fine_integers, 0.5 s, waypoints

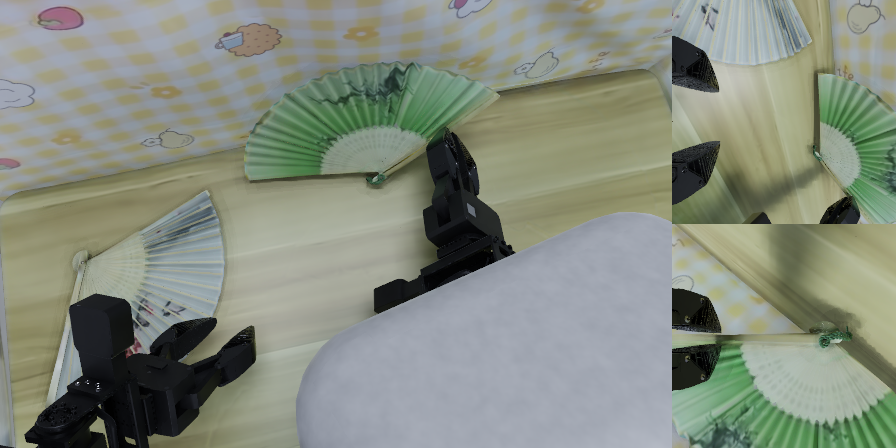R 407 -128 110, 92 -13 -37, 36 65 67, 10. L 215 177 109, 45 -50 -74, -36 -86 36, 49. Camera 137 63 889, 23 -4 -97, -17 -99 0
40724,-12758,10976,8957,17658,4360,1025,21543,17710,10903,25390,-3430,7566,4917

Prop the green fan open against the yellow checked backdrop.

42453,-12738,11017,8231,16306,4624,0,21523,17736,10869,25402,-3438,7557,4970
